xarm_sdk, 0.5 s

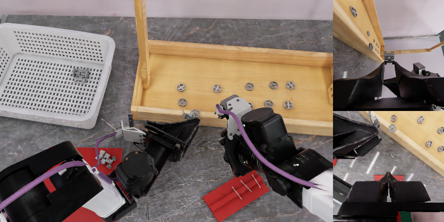R 264 -131 99, 52 40 -75, 55 -83 -6, 0. L 329 -49 116, 89 -46 -3, 2 -2 100, 31. Camera -23 -3 841, 47 2 -88, 3 -100 0
right.set_servo_cartesian([263.8, -131.3, 98.7, -175.5, -40.9, 30.3])
right.set_gripper_position(3)
left.set_servo_cartesian([328.7, -49.2, 115.7, 91.6, -0.5, 62.4])
left.set_gripper_position(307)

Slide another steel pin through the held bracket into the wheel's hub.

right.set_servo_cartesian([302.8, -126.0, 139.5, -174.5, -67.6, 33.8])
right.set_gripper_position(0)
left.set_servo_cartesian([355.6, -59.0, 96.7, 90.9, 0.0, 62.9])
left.set_gripper_position(0)
